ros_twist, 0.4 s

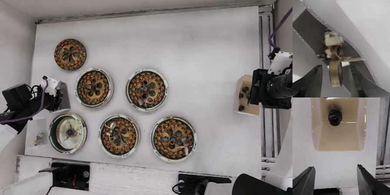R 327 -455 127, 2 0 -100, -15 -99 -1, 45. L 347 366 44, 49 3 -87, -41 -87 -26, 28. Camera 292 -197 698, 9 19 -98, 2 -98 -19

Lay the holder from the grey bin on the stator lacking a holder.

right_twist: {linear: {x: 0.000, y: 0.000, z: 0.000}, angular: {x: 0.00, y: 0.00, z: 0.00}}
right_gripper: {position: 0.046}
left_twist: {linear: {x: 0.000, y: 0.000, z: 0.004}, angular: {x: 0.00, y: 0.00, z: -0.01}}
left_gripper: {position: 0.000}
